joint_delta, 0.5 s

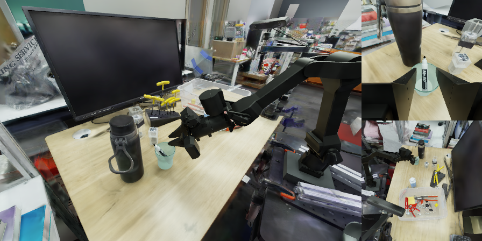R joints 29 111 60 21 -3 -3, 452 264 129, 73 47 -49, 55 -84 2, 32. Camera 231 575 463, 43 -71 -55, -84 -55 5

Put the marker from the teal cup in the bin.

R504578578496509501501
